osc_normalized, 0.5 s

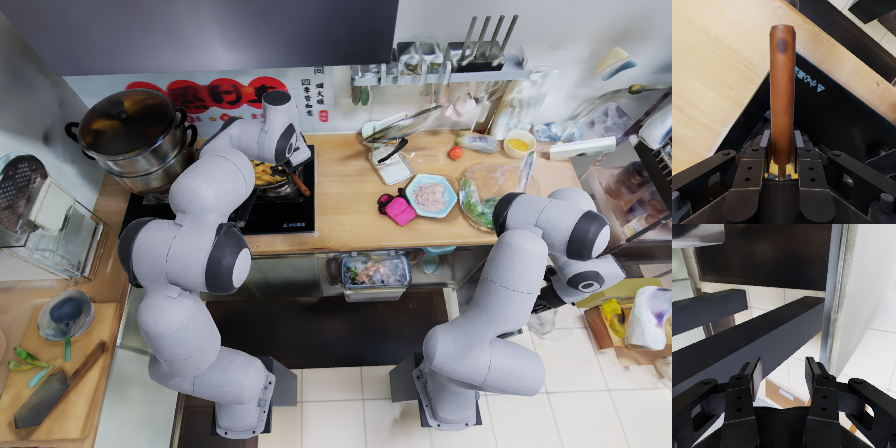R 187 -614 308, -20 58 -79, -4 -81 -58, 39. L 600 146 593, 2 2 -100, -57 82 0, 18. Camera -85 6 1531, 47 0 -88, -3 -100 -2

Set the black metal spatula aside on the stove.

[-0.002, 0.001, 0.002, 0.000, 0.000, 0.000, 0.09, -0.001, 0.004, 0.002, 0.004, 0.004, 0.004, 1.00]
